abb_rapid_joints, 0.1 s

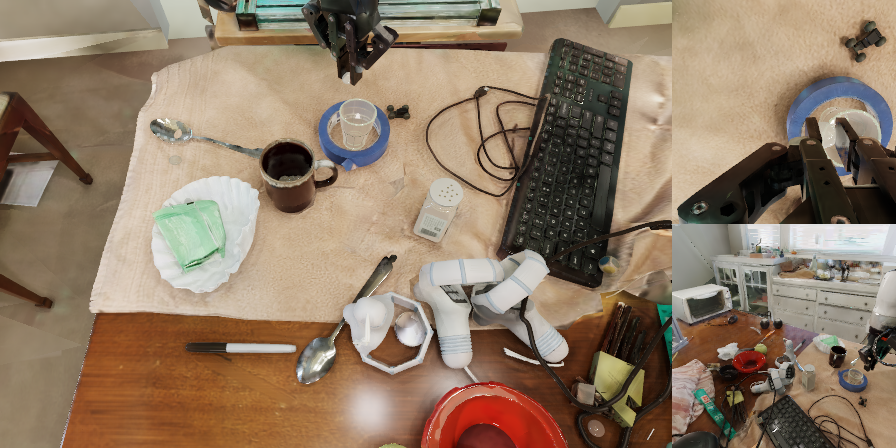R joints -5 -12 -2 -164 4 152 27, 350 -36 117, -1 5 -100, 60 80 4, 18. Camera 816 -60 556, -46 0 -89, 1 100 0
MoveAbsJ [-5.5,-12.3,-2.0,-164.2,3.6,151.6,26.5], vmax, fine, tool0;
g_MoveTo 17.8;

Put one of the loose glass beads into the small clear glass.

MoveAbsJ [-6.6,-9.7,1.6,-163.9,-0.7,157.2,34.6], vmax, fine, tool0;
g_MoveTo 0.0;
